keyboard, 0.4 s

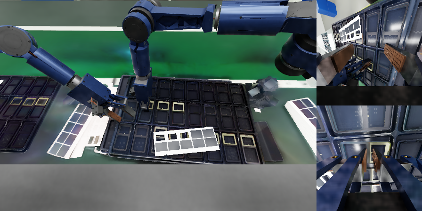R -50 514 326, 0 100 0, 17 0 99, 11. L -114 450 248, 61 78 -14, -78 62 4, 63. Base. Head 0 57. Camera 559, -1 84 55, 100 1 0

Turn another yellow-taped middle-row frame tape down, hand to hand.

R> a1 r7 s1 x5 L> d3 r9 e1 l3 z2
